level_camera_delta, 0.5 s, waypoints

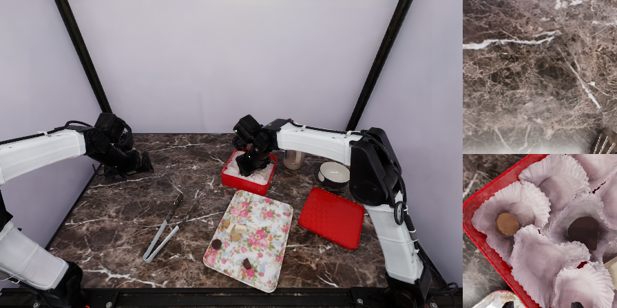R 56 562 564, -20 91 36, 86 -2 51, 37. L -312 535 518, 19 90 39, 96 -26 13, 95. Camera 658, 0 65 76, 100 0 0

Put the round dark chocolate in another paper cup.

R436517277498427500499 L500500500
